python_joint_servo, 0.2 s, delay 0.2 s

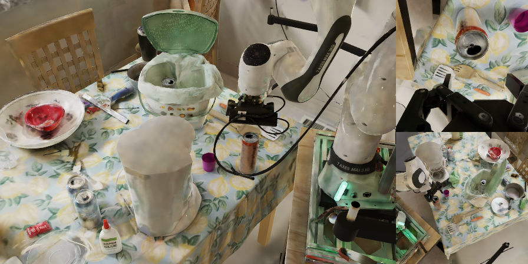R joints 3 -13 -25 -168 -65 154 120, 309 -130 189, 4 -34 -94, 99 15 -1, 88. Camera 198 908 1058, 20 -72 -66, -96 -26 0
arm.servo_j([0.048, -0.220, -0.432, -2.937, -1.126, 2.684, 2.099])
arm.gripper.move(0.088)

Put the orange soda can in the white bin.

arm.servo_j([0.055, -0.036, -0.381, -2.929, -1.374, 2.804, 2.444])
